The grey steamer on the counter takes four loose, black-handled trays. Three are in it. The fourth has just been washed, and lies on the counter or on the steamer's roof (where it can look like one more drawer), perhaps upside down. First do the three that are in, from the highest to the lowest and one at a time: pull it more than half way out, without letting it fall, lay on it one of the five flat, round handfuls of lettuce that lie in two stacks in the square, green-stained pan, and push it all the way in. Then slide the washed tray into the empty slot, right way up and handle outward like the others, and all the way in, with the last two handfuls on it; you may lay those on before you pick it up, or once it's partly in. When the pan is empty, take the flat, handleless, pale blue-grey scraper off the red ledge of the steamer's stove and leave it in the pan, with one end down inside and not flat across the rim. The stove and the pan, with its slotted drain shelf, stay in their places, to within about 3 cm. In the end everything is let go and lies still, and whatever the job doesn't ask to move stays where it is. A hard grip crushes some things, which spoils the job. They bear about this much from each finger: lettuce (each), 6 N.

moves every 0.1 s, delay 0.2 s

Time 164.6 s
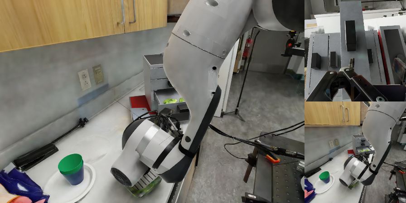C528 R519596400546505588493600498069e553493329

R498506549493501496500
R498508548493501496500
R498509548493501496500
R499510544494501496500
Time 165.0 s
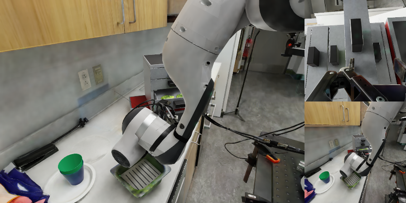C528 R516593415547505588493600498069e554494334

R499510539494500497500
R499511533494500497500
R500511523494500496500
R501510519493500496500
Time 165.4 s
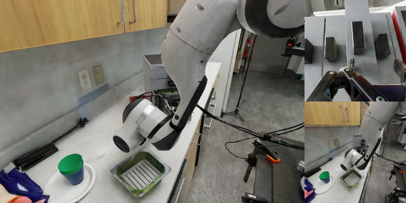C528 R515593426547505588493600498069e554496338

R502510517493500496500
R502510517493500497500
R503509515494500497500
R503510514494500497500
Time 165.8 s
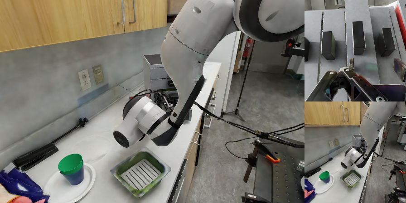C528 R514593430547505588493600498069e554497340

R503511514494500496500
R503511513494500496500
R502512514494500496500
R502512514493500497500
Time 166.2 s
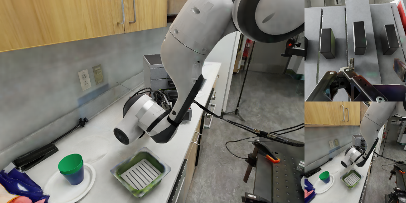C528 R514592433547505588493600498069e554497341

R502512512493500497500
R503511510493500497500
R504511507494500496500
R504511506494500496500
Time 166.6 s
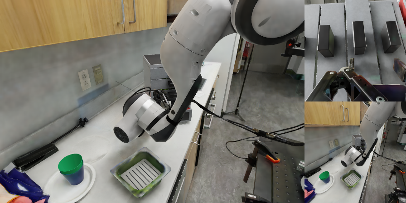C528 R513592435547505588493600498069e553498342

R504511506494500496500
R504511505494500497500
R504509505495500498500
R503507504496500499500
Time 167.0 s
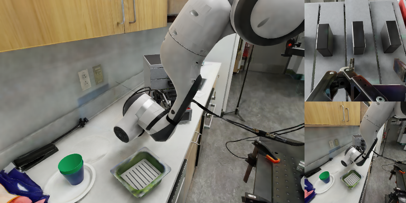C528 R514593435547506588494600496069e553498342

R503505502497500499500
R503505503497500499500
R503505503497500499500
R503505503
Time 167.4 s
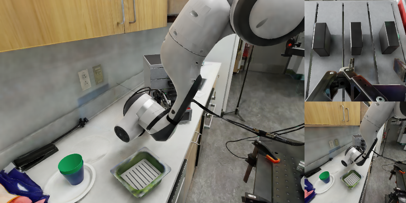C528 R514594436547507588496600495069e553499342

R503504503
R503504503
R503504503
R503504503
R503504503
R502504503
R500503488
R498502473
R496500460
R496502451498493500500
R499503446499487500500
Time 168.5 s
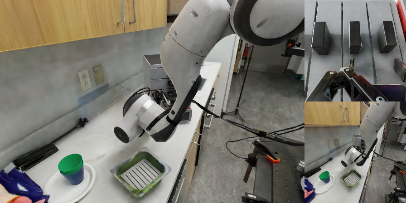C528 R513595434546508588496600493069e553499342

R504504452499482500500
R507505461499478502500
R509505472499476502500
R511505478498476503500
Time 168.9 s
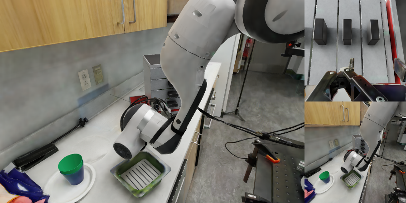C528 R508599422535508593500600492069e553497337

R510505481498476503500
R508504481498476503500
R505503482498476503500
R503503481498475503500
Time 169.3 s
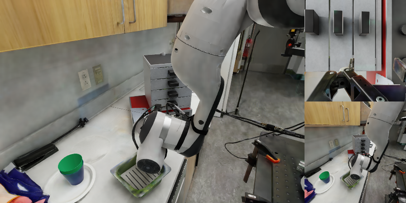C528 R507603418510509599502600491069e555492334

R499502482498476503500
R497502483497476503500
R493501484497476503500
R489501485497476503500
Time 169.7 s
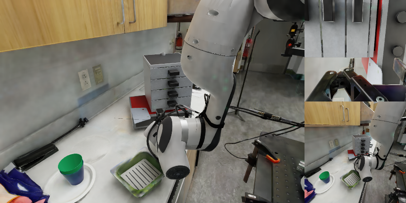C528 R504607415484510598505599491069e557489333

R487499486497478503500
R487498487497481503500
R488497488497484503500
R494495490497489503500
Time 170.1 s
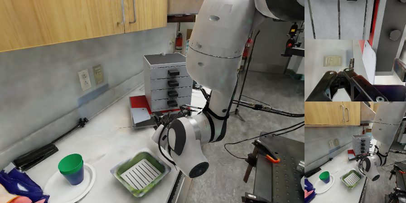C528 R498610413460511591508599491069e557489333

R496495490497491503500
R497496490498492503500
R496496490498492504500
R497497491497492504500e504494500
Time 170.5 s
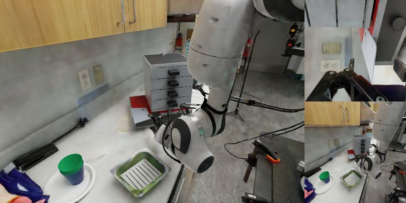C528 R493611412449512585510599492069e557489334

R497498492497493503500e503495500
R497499493497493503500
R500499495497495503500
R503499496497497503500
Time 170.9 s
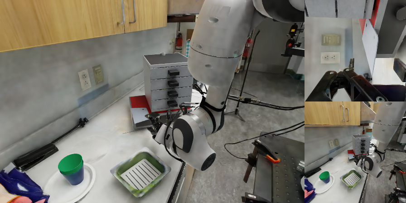C528 R490611411442512581510599492069e557489334

R506499497497499503500
R506499497497499503500
R506498497497499503500
R506498497497500503500
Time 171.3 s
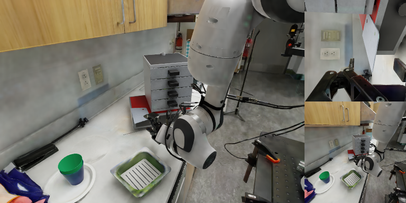C528 R489611410440512579511599493069e557489335

R506498497498500503500
R505497497
R503495498
R501494498
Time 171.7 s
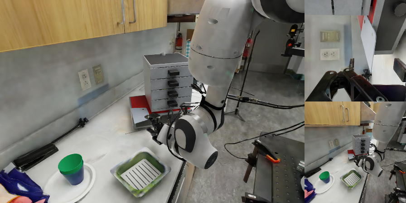C528 R490612410439513578509599490069e557489335

R500493499
R499494499
R499496499
R500498499
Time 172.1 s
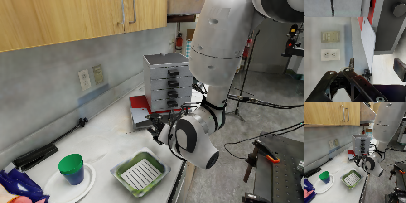C528 R491612410439512578508599490069e557488335

hold
hold
hold
hold
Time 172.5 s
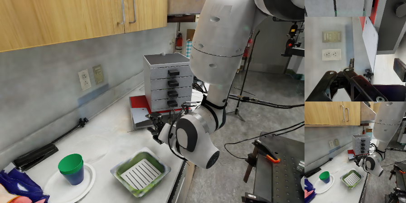C528 R491611410439512578507599490069e558488335

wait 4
R494504508502500501473
R489507514503499502473
R488509515503499502475
R486512518503499502491
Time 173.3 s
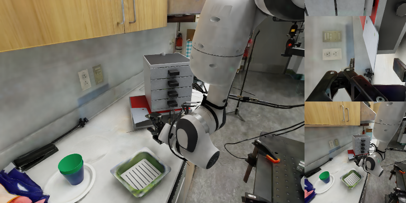C528 R490610410439511578507599491060e557488334

R485513519
R485513519
R487512516
R489512515
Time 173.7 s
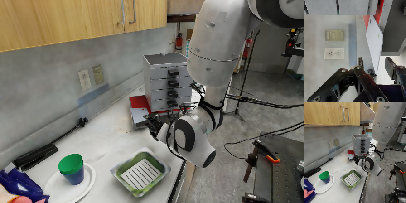C528 R488610413437508578506600495042e556490335

R490511515e492515503
R490511515e492515502
R490512515
R489512513
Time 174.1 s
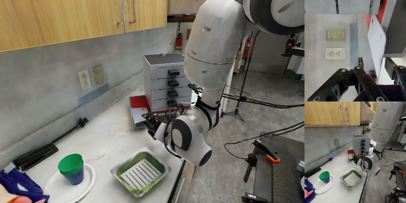C528 R486610416437506578505600496042e555492336

R490512509
R492512507
R493513505
R494513505
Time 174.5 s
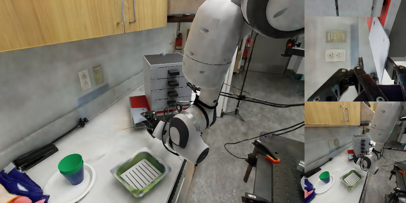C528 R484610418438506578505600496042e554493336

R495511504
R496508503
R498504501
hold
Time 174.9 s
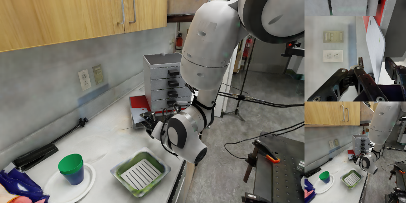C528 R483612419438507578505600495042e554495336

hold
R501497500
R501497500
R501497499
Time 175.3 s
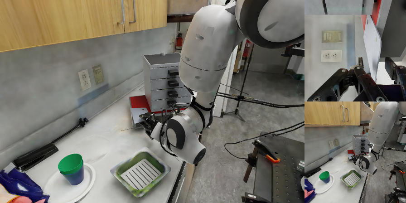C528 R483614420437507578505600495042e553496336

R501498499
R501498499
R501498499
R501498499
R501498499
R501496499500500500460
R501494499500500500460
R501491499500500500460
R502490499500500500475
R503488499500500500491
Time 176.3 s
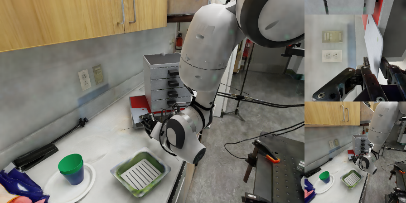C528 R482613420437507578504600494009e553496336

R504487499
R505482498
R505478497e509481491
R504469490e514473487
